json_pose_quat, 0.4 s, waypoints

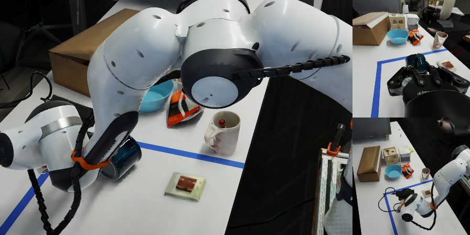R 606 -122 113, -28 -80 -53, -95 31 5, 38. Camera 170 766 920, 23 -77 -60, -96 -28 0
{"arm": {"position": [0.606, -0.122, 0.113], "rotation": [0.404, 0.524, -0.699, 0.270], "gripper": 0.038}}

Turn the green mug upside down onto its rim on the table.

{"arm": {"position": [0.615, -0.122, 0.120], "rotation": [0.408, 0.512, -0.697, 0.294]}}
